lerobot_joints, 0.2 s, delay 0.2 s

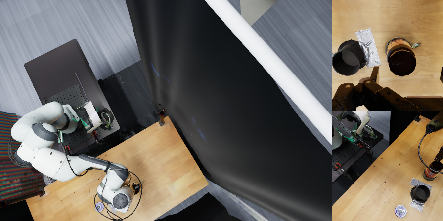R joints 3 29 24 -94 -15 119 32, 620 263 213, -1 -3 -100, 0 100 -3, 88. Camera 535 555 1539, -19 10 -98, 46 89 0
{"j1.pos": 3.0, "j2.pos": 28.6, "j3.pos": 24.4, "j4.pos": -93.5, "j5.pos": -15.0, "j6.pos": 119.3, "j7.pos": 31.7, "grip.pos": 100}

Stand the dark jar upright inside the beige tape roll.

{"j1.pos": 1.9, "j2.pos": 27.8, "j3.pos": 25.2, "j4.pos": -94.7, "j5.pos": -13.0, "j6.pos": 118.7, "j7.pos": 30.7, "grip.pos": 100}
